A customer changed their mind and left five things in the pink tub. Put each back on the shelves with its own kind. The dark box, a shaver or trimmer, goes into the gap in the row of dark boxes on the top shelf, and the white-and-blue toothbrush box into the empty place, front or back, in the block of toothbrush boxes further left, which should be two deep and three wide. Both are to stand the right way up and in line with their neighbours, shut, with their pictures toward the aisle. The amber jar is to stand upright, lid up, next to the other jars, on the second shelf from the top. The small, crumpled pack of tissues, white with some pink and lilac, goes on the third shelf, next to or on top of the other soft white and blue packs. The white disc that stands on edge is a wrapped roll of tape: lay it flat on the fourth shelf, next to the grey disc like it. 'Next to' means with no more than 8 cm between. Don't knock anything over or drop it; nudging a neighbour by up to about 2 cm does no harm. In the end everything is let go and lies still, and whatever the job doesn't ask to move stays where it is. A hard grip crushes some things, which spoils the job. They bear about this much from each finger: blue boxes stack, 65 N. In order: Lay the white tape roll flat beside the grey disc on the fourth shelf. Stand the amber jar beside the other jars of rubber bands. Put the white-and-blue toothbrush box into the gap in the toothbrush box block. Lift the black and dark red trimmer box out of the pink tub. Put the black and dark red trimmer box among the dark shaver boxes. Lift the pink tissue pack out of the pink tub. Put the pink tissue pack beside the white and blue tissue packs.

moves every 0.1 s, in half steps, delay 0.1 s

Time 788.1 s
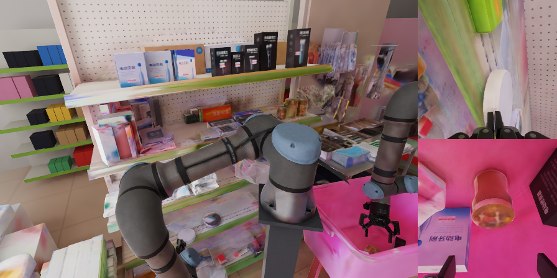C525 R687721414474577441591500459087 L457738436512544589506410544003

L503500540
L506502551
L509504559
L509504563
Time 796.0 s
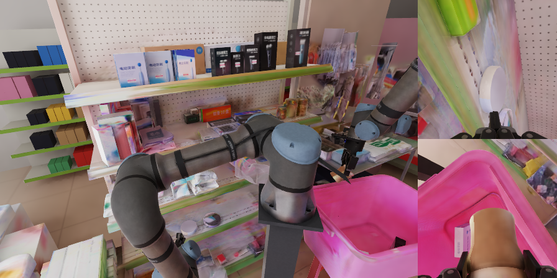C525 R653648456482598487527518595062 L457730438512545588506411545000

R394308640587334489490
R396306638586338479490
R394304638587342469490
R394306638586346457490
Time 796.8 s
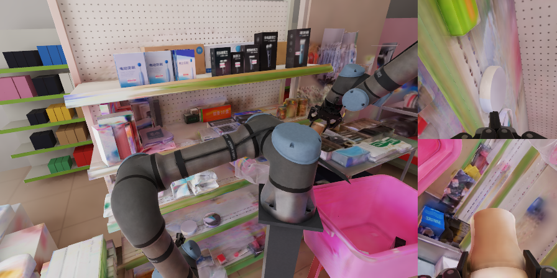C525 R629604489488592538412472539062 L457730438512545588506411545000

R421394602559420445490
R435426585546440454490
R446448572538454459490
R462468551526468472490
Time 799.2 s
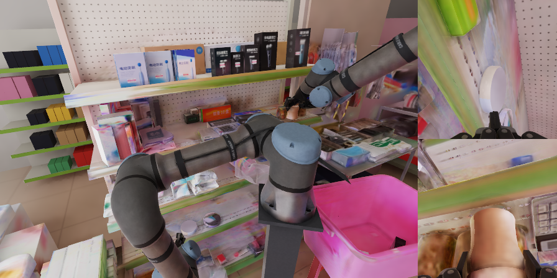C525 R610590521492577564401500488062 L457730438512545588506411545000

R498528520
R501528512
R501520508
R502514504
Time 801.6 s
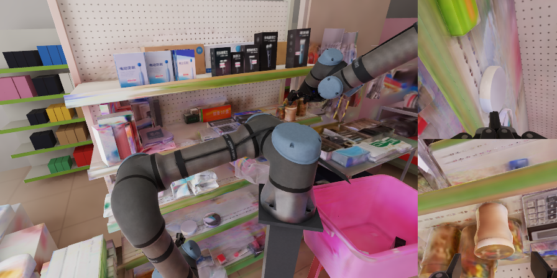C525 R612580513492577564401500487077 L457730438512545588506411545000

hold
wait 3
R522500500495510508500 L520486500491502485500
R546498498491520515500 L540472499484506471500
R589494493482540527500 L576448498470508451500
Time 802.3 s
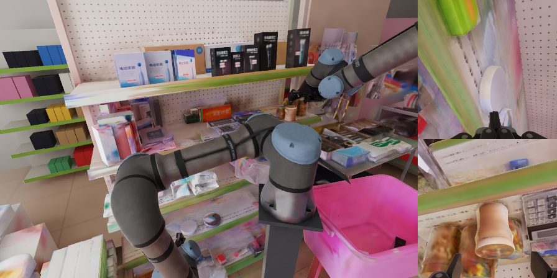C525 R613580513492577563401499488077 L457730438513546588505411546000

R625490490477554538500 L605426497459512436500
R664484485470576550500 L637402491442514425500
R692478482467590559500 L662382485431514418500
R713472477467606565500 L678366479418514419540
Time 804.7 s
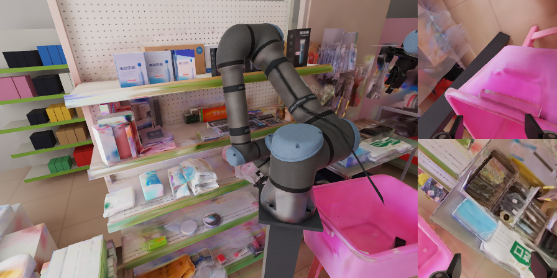C525 R711562498496592540548467581077 L593662418559568455510549587070

L709538473515556507500
L699562470516556519500
L689582467520554530500
L680604465526550544500
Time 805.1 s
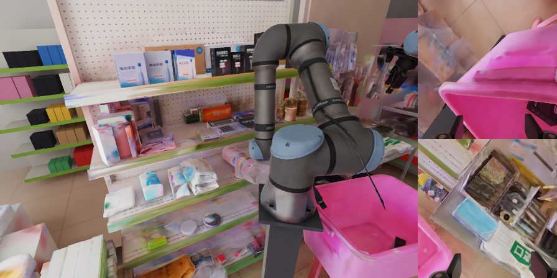C525 R711563497496592540548467581077 L617666416545572448528544585070

L670624462534548555500
L656642461547542566500
L648656458558538571500
L632660459572530570500
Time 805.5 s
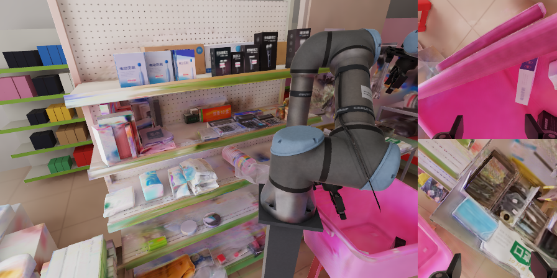C525 R711563497496592540548467581077 L639682411512587453537540584070

L622658462583524565500
L603638464582518553500
L589618469581512541500
L570594474570510528500
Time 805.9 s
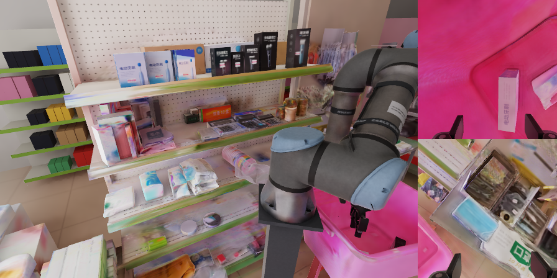C525 R710563498496592540548467581077 L652698408486597479537524590070

L558576477561506519500
L540552483543504512500
L525532488528502506500
L513518493516502503500
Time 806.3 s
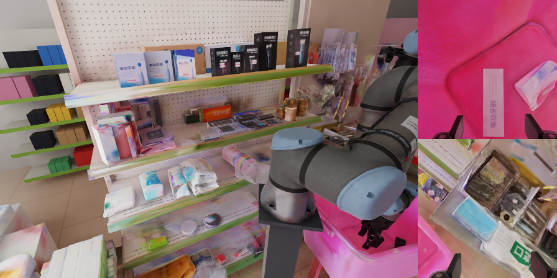C525 R710563498496592540548467581077 L659708405476597505539504592070

L506510497508502501500
L502506498
hold
hold
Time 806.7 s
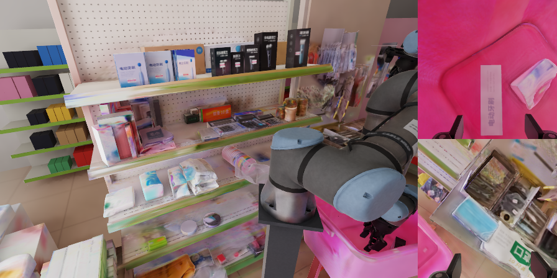C525 R710563498496592540548467581077 L660709404476596510539500592070

hold
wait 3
L494522502
L490548503
L484574505
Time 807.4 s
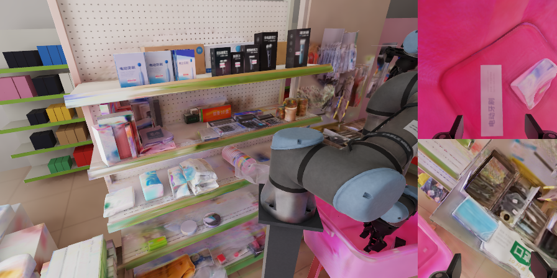C525 R710563498496592540548467581077 L660711404476596511540500592070

L479596508
L477598508
L477594510
L479578508
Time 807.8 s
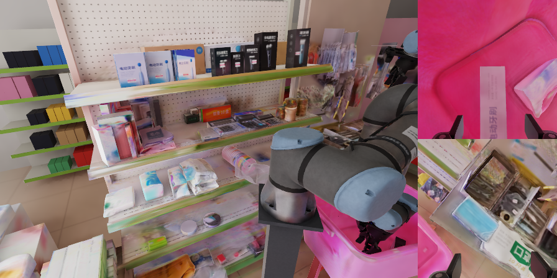C525 R710563498496592540548467581077 L658722405476596510539500592070

L483564507
L488544505
L494528503
L496516504500500500460
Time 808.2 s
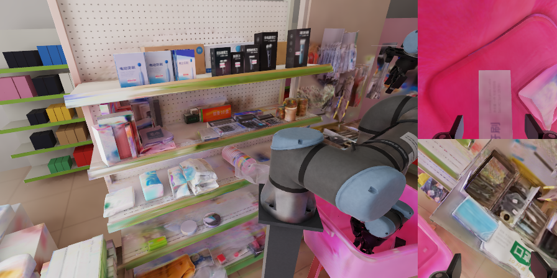C525 R710563498496592540548467581077 L656729406476596510539500592070

L498508502500500500460
L500504502500500500460
hold
L500500502500500500460
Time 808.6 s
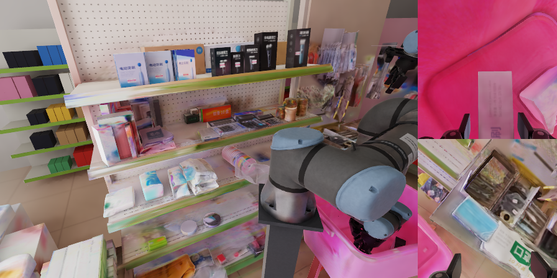C525 R710563498496592540548467581077 L655730406476596510539500592048

L500500500500500500460
L500500500500500500470
L500500500500500500470
L500500500500500500471
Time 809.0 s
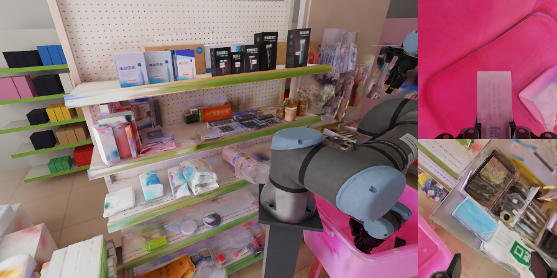C525 R710563498496592540548467581077 L655730406476596511540500592029

L500500500500500500471
R500522494496496500500 L500480500500500500471
R503546488492492497500 L500460500
R504586476484486497500 L500426500
R507620466478482494500 L502396500
R508660452472474494500 L500354502498498500490
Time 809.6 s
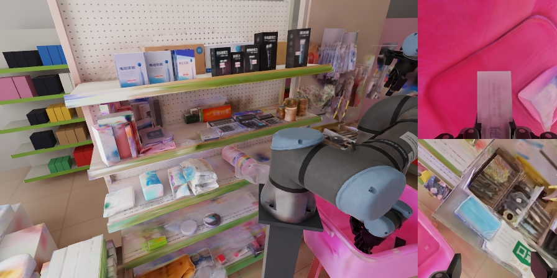C525 R711567496495593537545469584077 L655726406476596510540500592029

R511690441468468493500 L500320502
R512712429464464495500 L493294513486482499490
R513724421464462495500 L488276525476468496490
R513728415464460497500 L475270538466448495490
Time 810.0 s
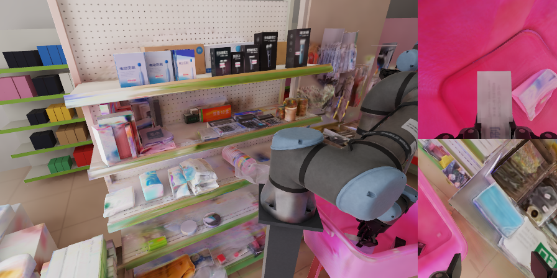C525 R712588490494597525533479592077 L655707407476597508537502593029

R513730411466460497500 L462268547460434493490
R512730405466458499500 L445270554458422495490
R512728401468458499500 L433272557460414497490
R513726395470458502500 L417276557462408503490
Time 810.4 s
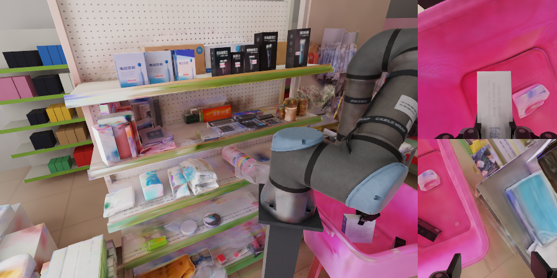C525 R713615480493599509517492598077 L651680413478597488514516598029

R515724391472458502500 L405280556465404507490
R515722387474456504500 L391286553469402513490
R516720385476456504500 L379292550472402518490
R514718379477454506500 L366300547476404524490
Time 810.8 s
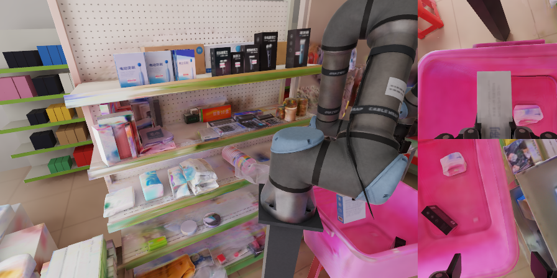C525 R715645466492600495497505600077 L639650421486592464470531590029

R514716377479454506500 L356306542480406528490
R515714373483452509500 L346312538481410531490
R515712369485450509500 L339318533483412533490
R515710365487448511500 L333322528485414535490
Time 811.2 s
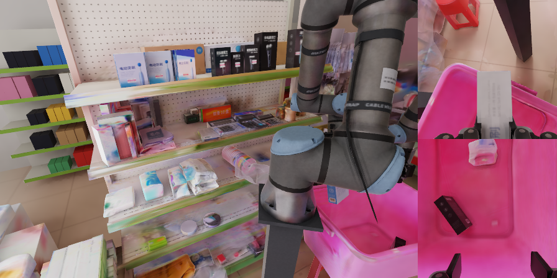C525 R717671452491598485477513597077 L622627426492587452435532569029

R515708361489446513500 L327328524485416537490
R513700363493442515500 L324330520487418537490
R511692364497438518500 L322332517489418539490
R508668376499440518500 L320334517493418540490
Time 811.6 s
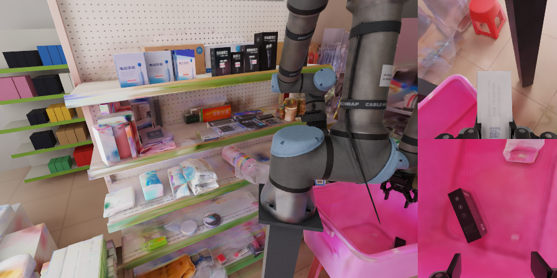C525 R718693438490597479458515590077 L604609429496584446414525544029

R507648388503442518500 L318336517495418540490
R506620408503448518500 L318336515497418540490
R504598422505454516500 L316338513499416540490
R502568446503468512500 L314340511501414540490
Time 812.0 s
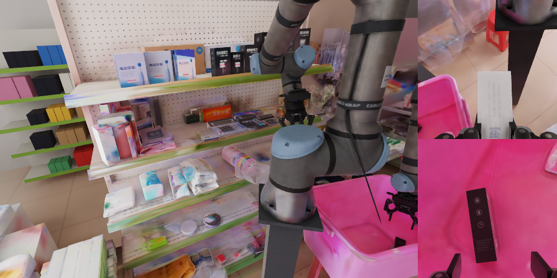C525 R719713423488597477435510575077 L579587432503582443401508507029

R501544464503478508500 L315340509501412540490
R502524480502488506500 L313342507503410538490
R501512490500494502500 L313344505503410538490
R500506494 L311346502503406536490
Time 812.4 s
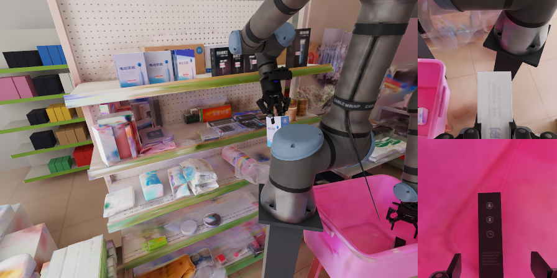C525 R719718420487596477428507569077 L560571434509583445403494476029

R500502496 L309346500505404535490
L307348498505402533490
L306350498508400531490
L304352496510398529490
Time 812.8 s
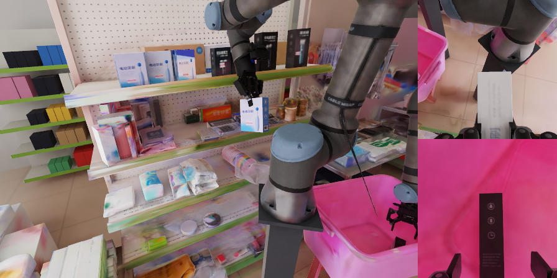C525 R719718419487596476428507569077 L534551435518586453425481436029

L302356496512396529490
L302358496518394526490
L300360496520392526490
L298362495526392522490
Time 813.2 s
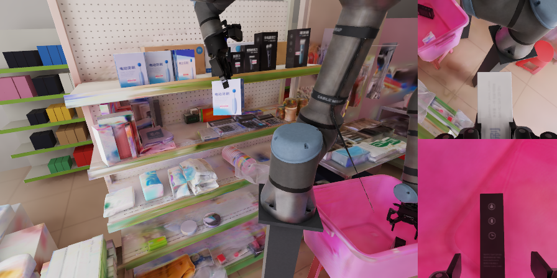C525 R719718419487596476428507569077 L513536435524591465456478413029

L296364495530392521490
L304372498535398517490
L309378498537406515490
L333394500537420511490
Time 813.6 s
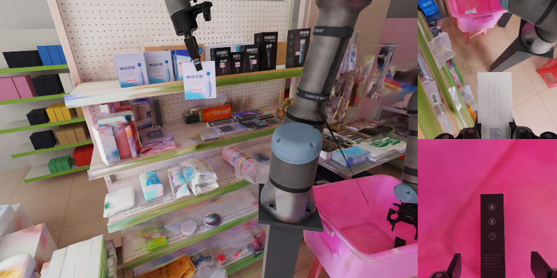C525 R719718419487596476428507569077 L489520435527596488500488401029

L354408500535434509490
L382426500532450507490
L404440500526460506490
L434458501518474503490
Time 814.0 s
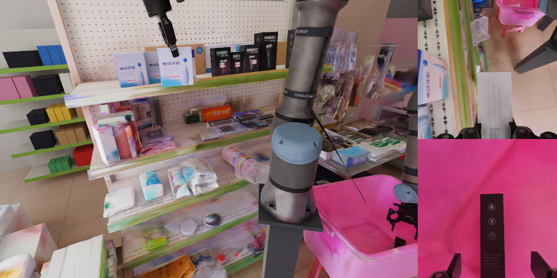C525 R719718419487596476428507569077 L470508435523597512531504405029

L458474501512484503490
L478484502506492502490
L490492501
L496496502
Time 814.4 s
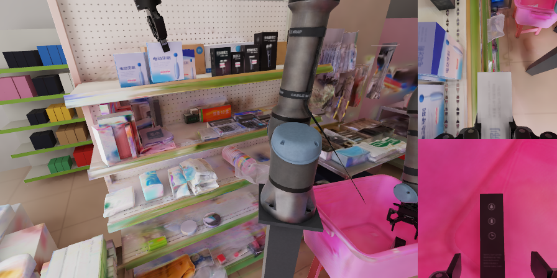C525 R719718419487596476428507569077 L465505435521596517537509408029

L498496502
hold
hold
hold
hold
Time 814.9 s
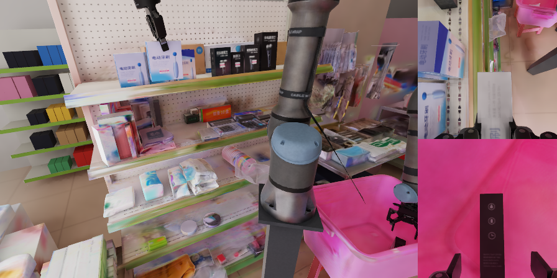C525 R719718419487596476428507569077 L464504435520596518538509408029

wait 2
L493506515
L485510531
L478510550
L471508564
L468504576
L465502581
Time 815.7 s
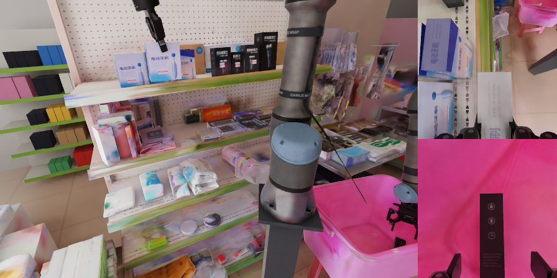C525 R719718419487596476428507569077 L462505440520596518538509408029

L470504576
L472508568
L480518551
L487526533
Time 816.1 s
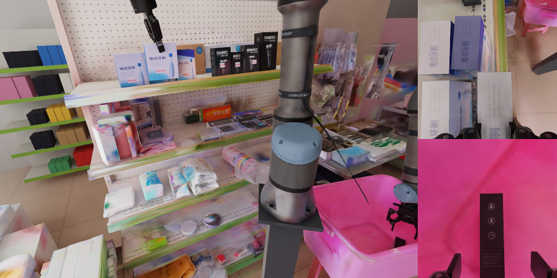C525 R719718419487596476428507569077 L458506450520596518538509408029

L492528519
L495528512
L498524506
L500516504
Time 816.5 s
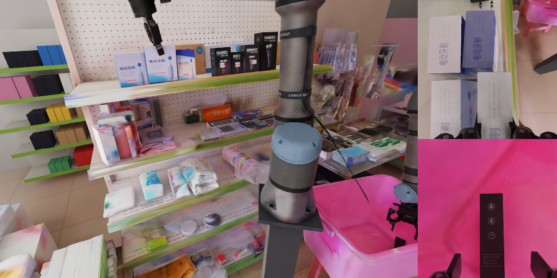C525 R719718419487596476428507569077 L457509453520596518538509408029

L500510498500500498517
L502506494500500498517
L502504494500500498517
L502504494500500500517
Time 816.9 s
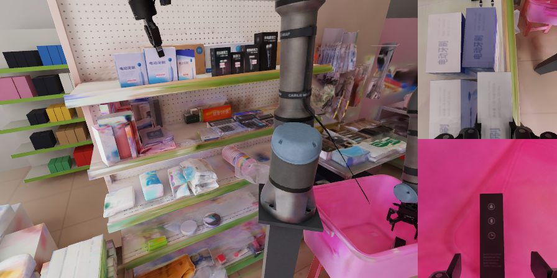C525 R719718419487596476428507569077 L457510453520596518538509408031

L500490494500500500513
L499478492
L493458489
L489440487
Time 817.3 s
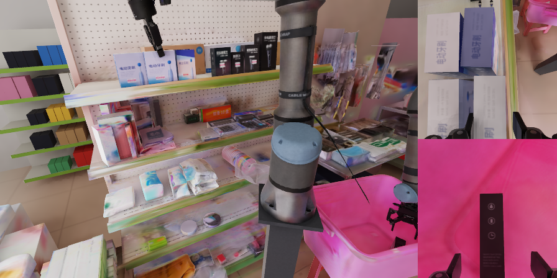C525 R719718419487596476428507569077 L457508452520596518538509408045

L483424483
L480410480
L482414480
L483422483
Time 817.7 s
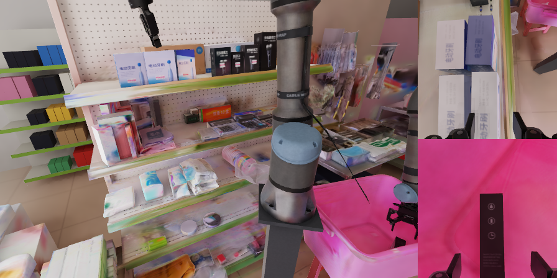C525 R719718419487596476428507569077 L455500451520596518538509408045

L489446487
L493466491
L497482494
L498492496
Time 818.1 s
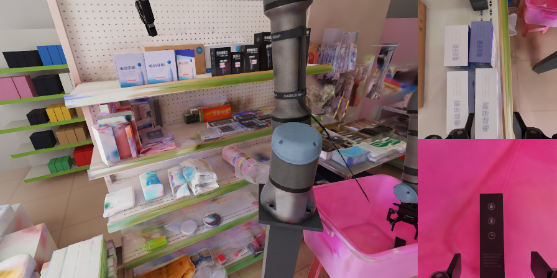C525 R719718419487596476428507569077 L454493449520596518538509408045

L498496496
hold
hold
hold
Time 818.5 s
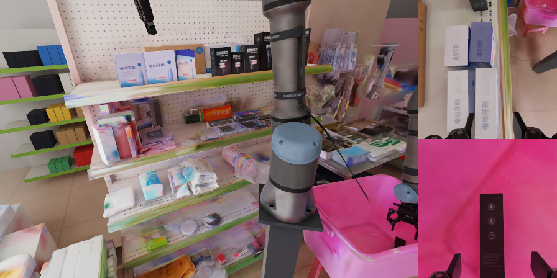C525 R719718419487596476428507569077 L453492449520596518538509408045

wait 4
R498526494
R495550488502498502500
R492578481
R488598477
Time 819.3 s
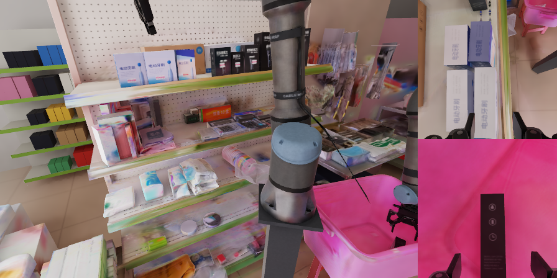C525 R719722418487596476428507569077 L453492449520596518538509408045

R488600477
R486598477
R488582481
R489568485
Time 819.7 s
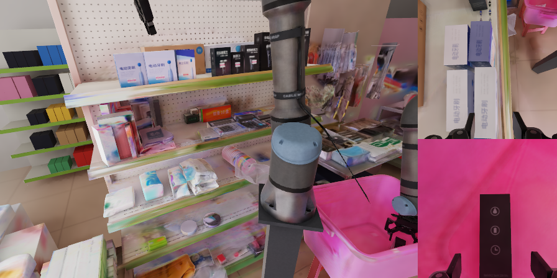C525 R718732415486596477427506568077 L453492449520596518538509408045

R493546491
R496528496
R498516498500498500460
R498508500500498500460
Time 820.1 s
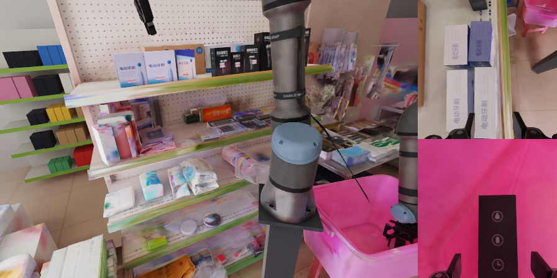C525 R717739414486596477427506568077 L453492449520596518538509408045

R498504502500498500460
hold
R500500502500500500460
R500500500500500500460
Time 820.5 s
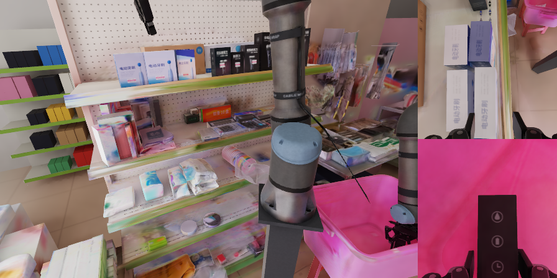C525 R717739414486596477427506568045 L453492449520596518538509408045

R500500500500500500461
R500500500500500500461
R500480500500500500461 L524502506496506498500
R500460500 L547506512492514497500
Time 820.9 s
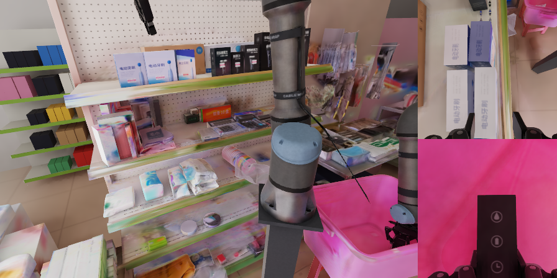C525 R717739414486596477427506568040 L453492449520596518538509408045

R500428500 L585510521484528495500
R500398502 L614514527478540494500
R500366504 L654518537473554492500
R500340504500502498490 L683520541469566491500
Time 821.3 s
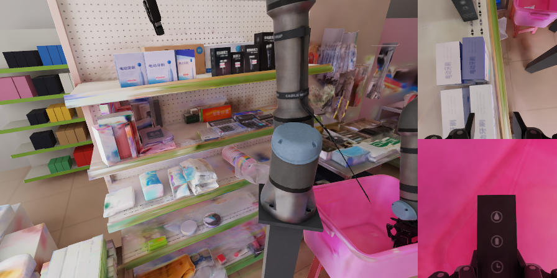C525 R717732413486596476427506568040 L462493451523597511529504404045

R487328517506518497490 L707520545467574489529
R474322528510534495490 L721522544467580489529
R447320554520562500490 L727522543471582490529
R423318576528582502490 L731522541473584488529
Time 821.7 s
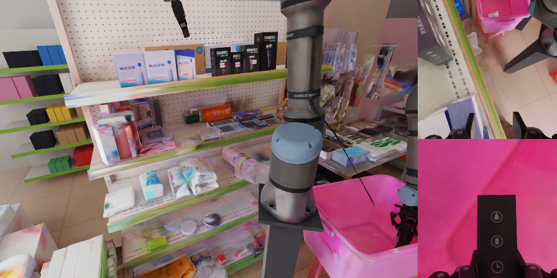C525 R716713415486597479431506572040 L485495457527596491500490400052

R402318594533592513490 L732522537477584488515
R385318603537594519490 L732522535479584488500
R375316608538588529490 L732524533481580490500
R371316608539580537490 L734526531485578491500
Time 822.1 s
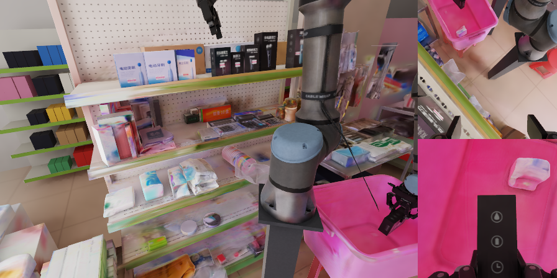C525 R705692425480598498460494591040 L513498462525593472466482408074

R367314605536572545490 L732530531487572493500
R367314603536568549490 L732534531490568495500
R365310599534562555490 L730542533492560499500
R366308597531560559490 L730548537494554502500
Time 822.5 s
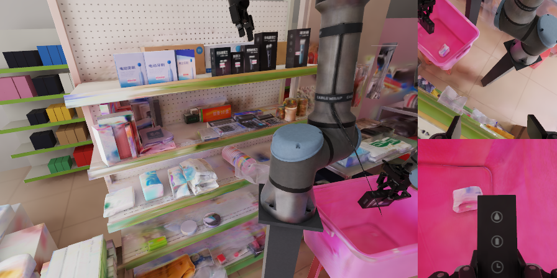C525 R687668440465591524497473596040 L545501467517590459436478426074

R368306591531554563490 L727558541497542508500
R368304589529552565490 L725566545499532512500
R371300584526546568490 L723574546503522516500
R371298580524544572490 L721582550506514521500
